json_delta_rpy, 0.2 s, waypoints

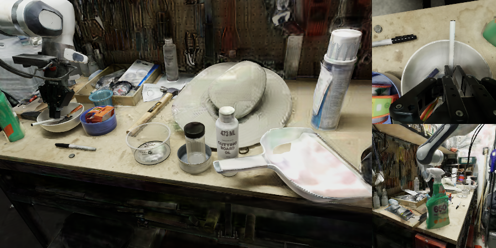R 522 -8 54, -46 7 -88, 16 99 0, 15. Camera -25 -627 449, 79 27 -56, 27 -96 -8

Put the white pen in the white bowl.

{"arm": {"position": {"x": -0.1, "y": 0.0, "z": 0.1}, "rotation": {"roll": 0.1, "pitch": -0.1, "yaw": -0.1}, "grip": 0.23}}
